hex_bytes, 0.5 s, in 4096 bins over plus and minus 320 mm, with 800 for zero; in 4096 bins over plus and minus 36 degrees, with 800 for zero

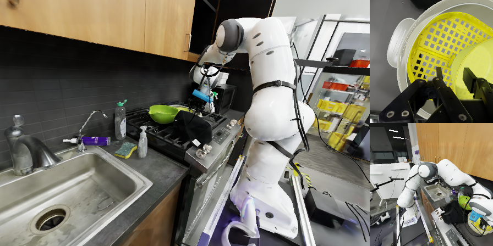R 96 331 1043, -31 95 2, -94 -31 17, 38. Camera 607, 5 37 93, 99 -14 0

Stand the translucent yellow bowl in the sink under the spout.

7FF8007FD8007FE806930
